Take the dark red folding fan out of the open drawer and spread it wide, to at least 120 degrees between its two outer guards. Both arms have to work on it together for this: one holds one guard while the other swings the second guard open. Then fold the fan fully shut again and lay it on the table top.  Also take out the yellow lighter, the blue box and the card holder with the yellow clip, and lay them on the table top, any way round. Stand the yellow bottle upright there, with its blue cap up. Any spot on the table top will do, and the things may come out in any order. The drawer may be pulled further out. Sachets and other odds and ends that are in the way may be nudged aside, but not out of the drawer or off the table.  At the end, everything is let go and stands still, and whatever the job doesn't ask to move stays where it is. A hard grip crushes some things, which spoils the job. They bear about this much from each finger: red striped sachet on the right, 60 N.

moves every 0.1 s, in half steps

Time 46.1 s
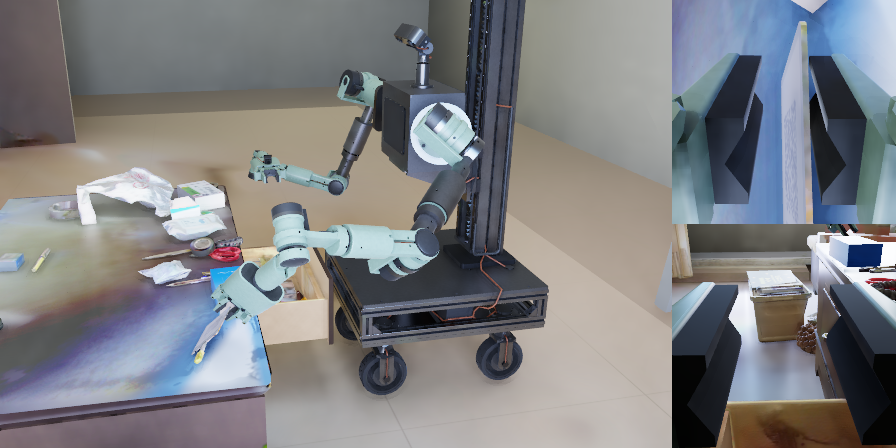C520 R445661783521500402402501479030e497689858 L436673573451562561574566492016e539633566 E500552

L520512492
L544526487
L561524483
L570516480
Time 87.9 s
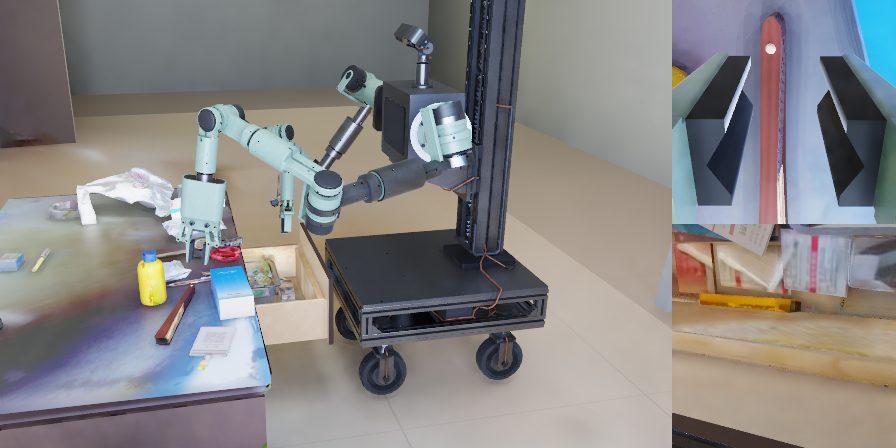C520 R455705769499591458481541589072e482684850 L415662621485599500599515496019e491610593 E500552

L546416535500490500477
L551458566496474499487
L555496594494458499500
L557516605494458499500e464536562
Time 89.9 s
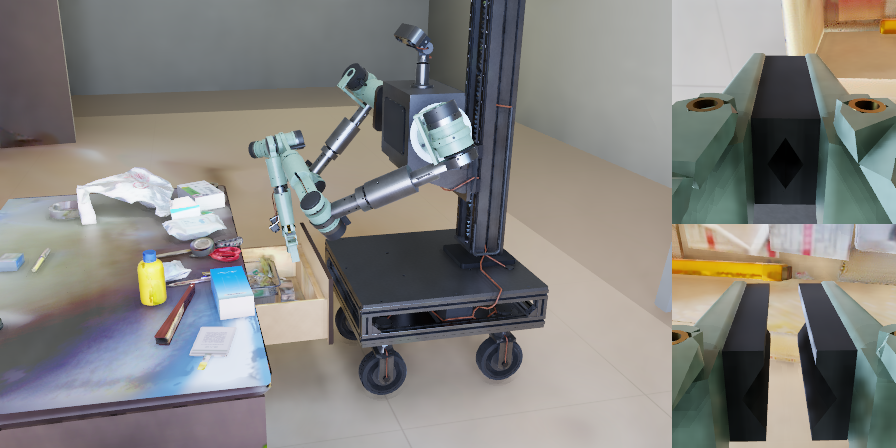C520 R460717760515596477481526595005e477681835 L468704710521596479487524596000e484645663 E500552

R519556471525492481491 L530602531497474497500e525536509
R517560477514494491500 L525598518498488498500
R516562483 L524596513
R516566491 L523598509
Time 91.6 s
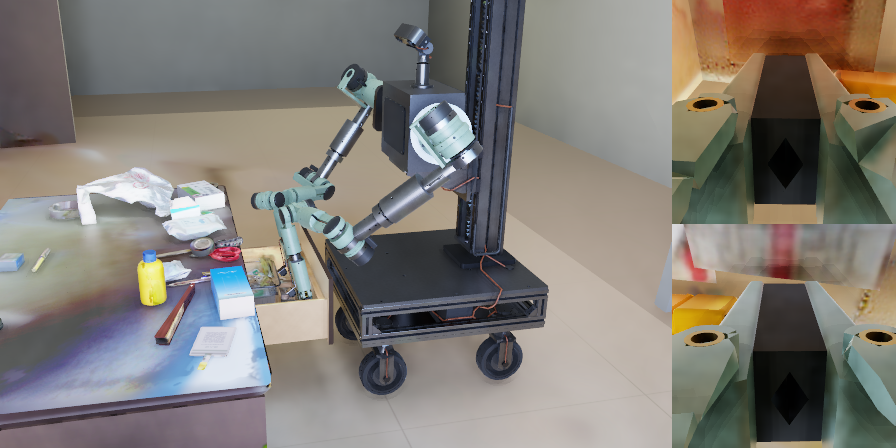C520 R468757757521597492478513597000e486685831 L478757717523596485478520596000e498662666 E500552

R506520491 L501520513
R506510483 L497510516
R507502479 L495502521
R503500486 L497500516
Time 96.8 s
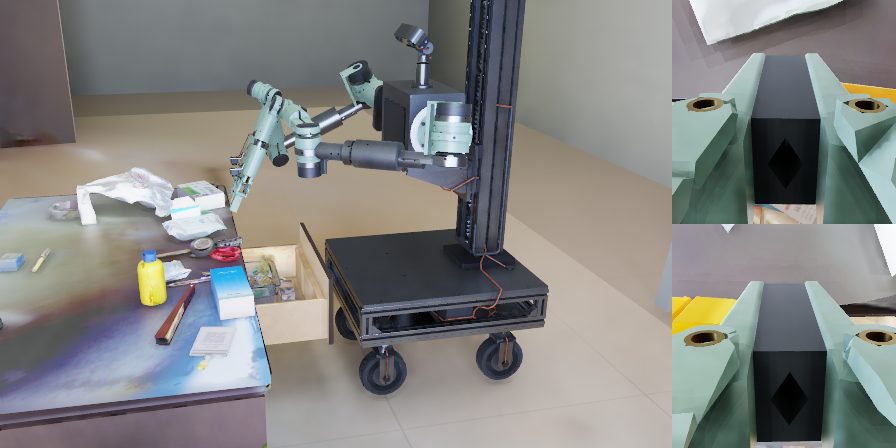C520 R410672774459589482478509597000e446656838 L416672736461588472472518594000e478603689 E500552

R429544488e516524518 L430544501
R465548490 L466548505
R493536494 L494538507
R497518512 L502520490e490496479
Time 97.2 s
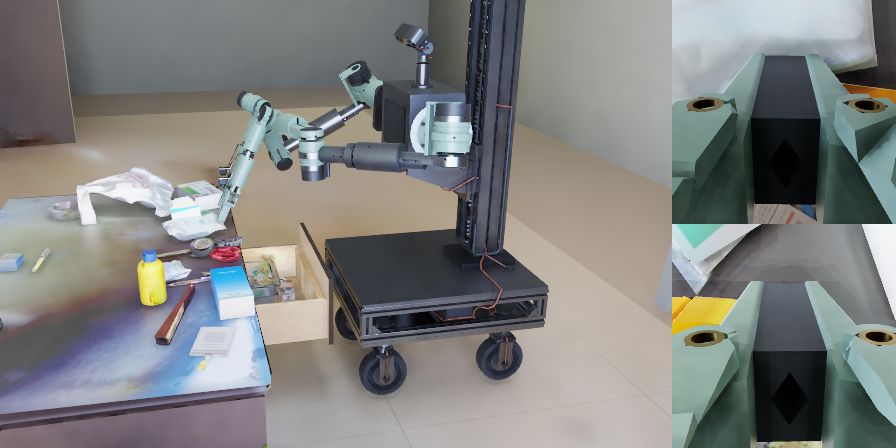C520 R403681773459589482478510597000e449660842 L409679735461588472471517594000e480606692 E500552

R494504527 L508506475e480486459
R496500520 L504500482
R499500506 L501502494
hold
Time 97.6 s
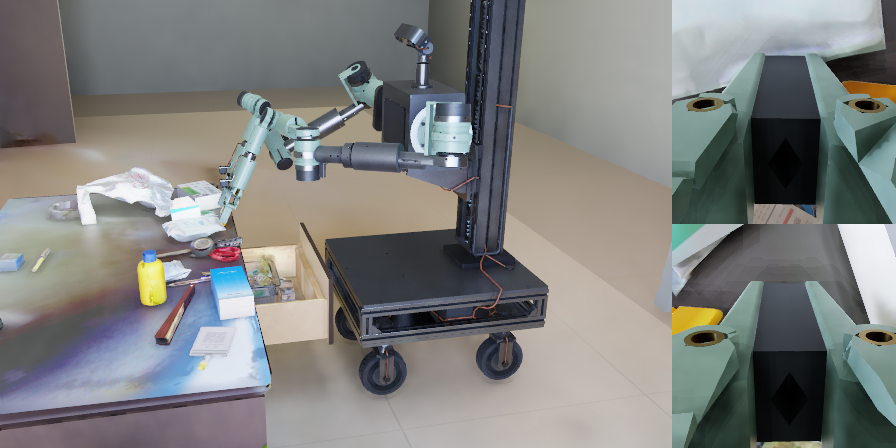C520 R403680776459589481477510597000e449660844 L410680734460588474473516595000e478605687 E500552

hold
hold
R513472513500500500540 L516474502500500498540
R527444525500500500540 L530446505500500498540
R534436540500500500538 L542434497500500500539
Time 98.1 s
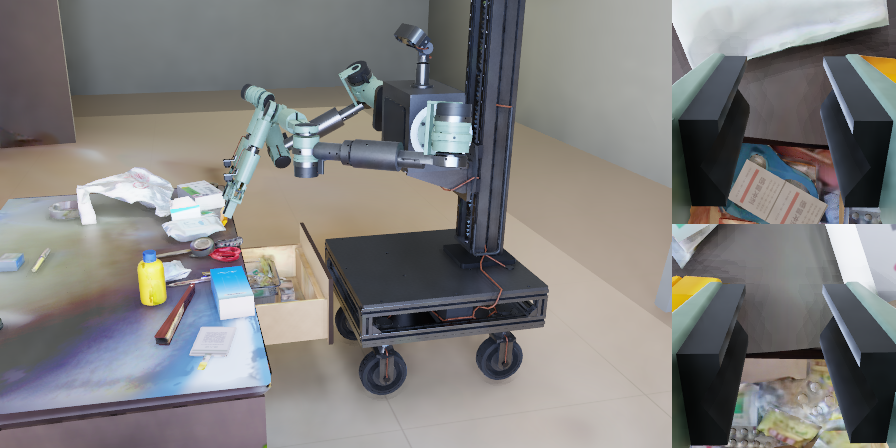C520 R407674779459589481476510597032e447658844 L415673734462589474472516595033e477602685 E500552

R539438556500500500519 L554436487500500502519
R523464534500500500507 L533464491500502502506
R505490507 L507490497e499486496
Le502490502
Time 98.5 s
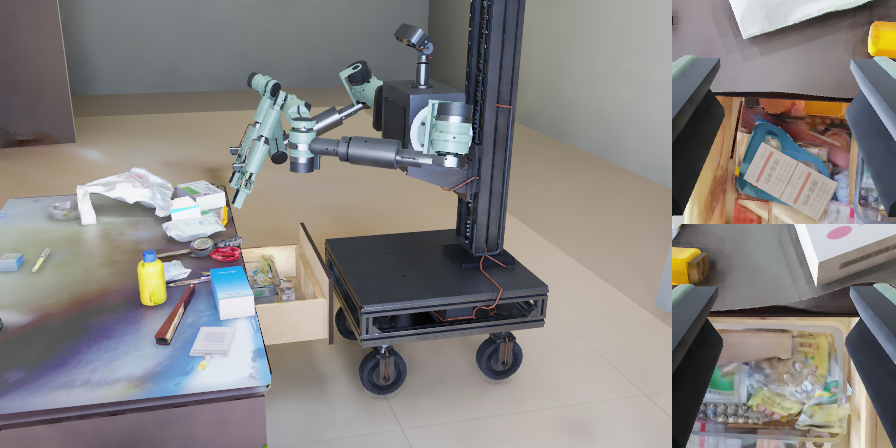C520 R411667785459589480476510597043e444655845 L421667732461588474473516595044e475597681 E500552

hold
hold
hold
hold
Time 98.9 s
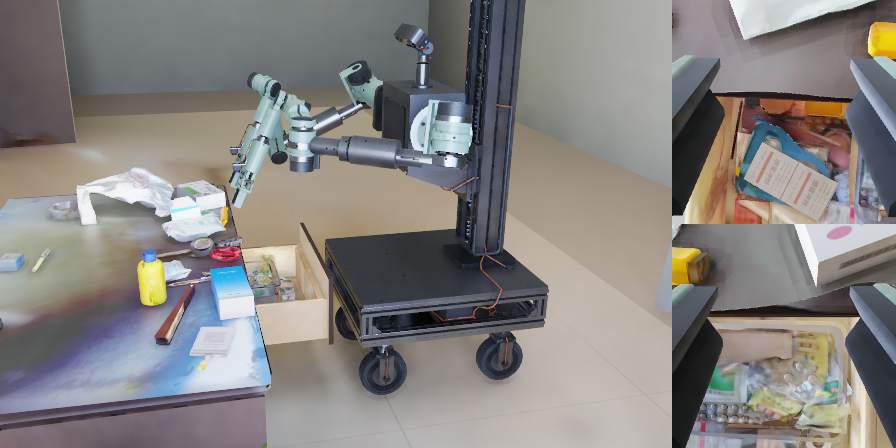C520 R411667785459589480476511597043e444655845 L421667732461588474473516595044e475597681 E500552

hold
hold
hold
hold
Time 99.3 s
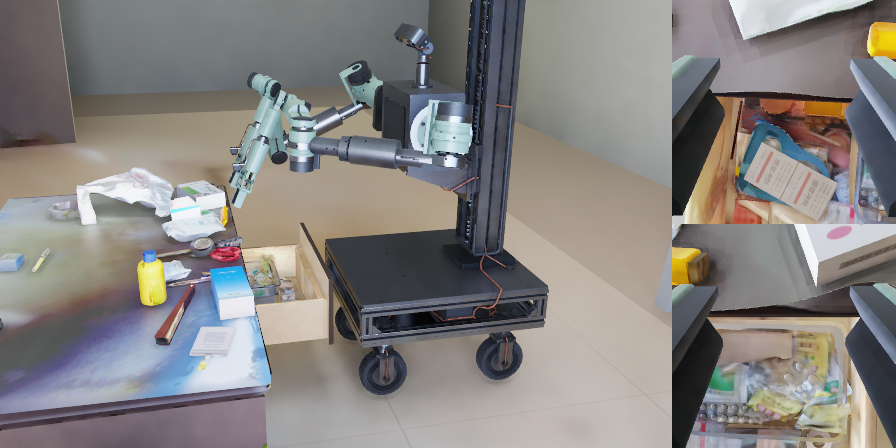C520 R411667785459589480476511597043e444655845 L421667732461588474473516595044e475597681 E500552

hold
hold
hold
hold
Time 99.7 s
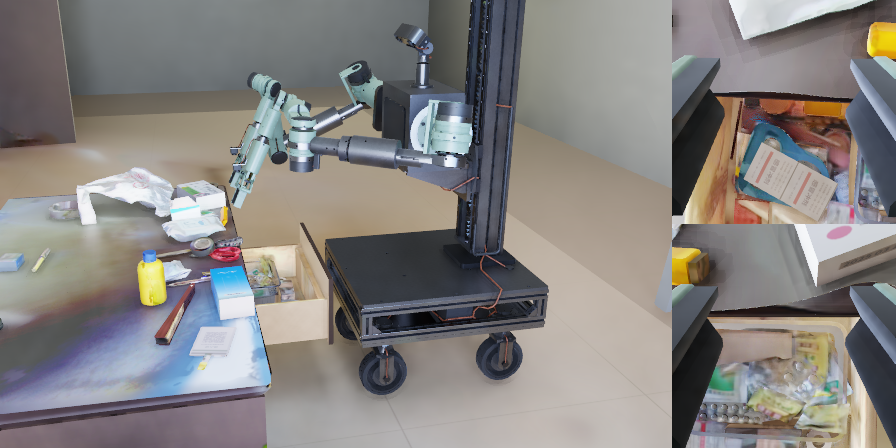C520 R411667785459589480476511597043e444655845 L421667732461588474473516595044e475597681 E500552

done
